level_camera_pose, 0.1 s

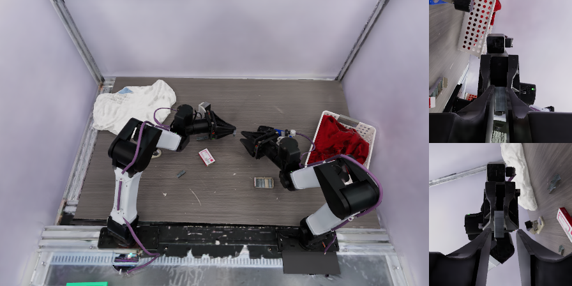R 104 814 503, -56 20 81, -4 96 -27, 31. L 57 816 539, 97 12 22, 5 -96 27, 11. Camera 948, -1 86 50, 100 1 0
R526703376444520581496596473031 L514704385597512522505404527011

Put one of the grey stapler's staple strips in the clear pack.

R523702377444519581495596473030 L514704385597512522505404527009
